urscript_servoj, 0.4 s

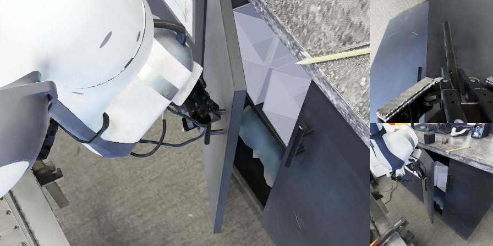R joints -5 59 19 -100 -109 149 125, 642 137 -167, 47 -20 -86, 38 92 0, 13. Camera 374 -264 691, 22 42 -88, 88 -47 0
servoj([-0.0880, 1.0321, 0.3325, -1.7452, -1.8939, 2.6052, 2.1847])
rq_move(217)

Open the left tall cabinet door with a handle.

servoj([-0.0367, 0.9975, 0.3725, -1.8342, -1.8269, 2.5033, 2.3029])
rq_move(254)
